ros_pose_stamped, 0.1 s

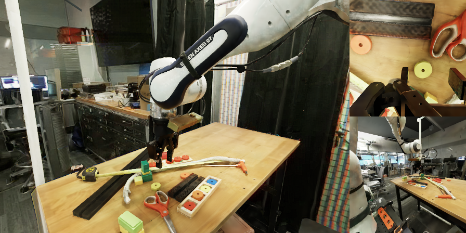R 574 113 113, 1 2 -100, -15 99 2, 50. Camera 133 473 423, 70 -66 -25, -69 -72 -3
pose: {position: {x: 0.5739, y: 0.1125, z: 0.1129}, orientation: {x: -0.076, y: 0.997, z: 0.009, w: 0.006}}
gripper: {position: 0.0504}

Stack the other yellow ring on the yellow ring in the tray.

pose: {position: {x: 0.6137, y: 0.1286, z: 0.0982}, orientation: {x: -0.070, y: 0.998, z: 0.000, w: -0.001}}
